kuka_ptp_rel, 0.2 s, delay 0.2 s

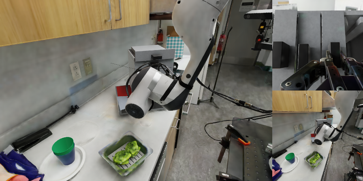R joints 9 32 7 -122 -95 88 63, 588 -116 258, 31 -95 0, 1 0 -100, 19. Camera 241 512 545, 53 -70 -47, -80 -59 -3

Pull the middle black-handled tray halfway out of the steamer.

PTP_REL {A1 1.28, A2 -1.22, A3 1.23, A4 -2.22, A5 2.24, A6 -1.66, A7 0.97}
GRIP(0.4)
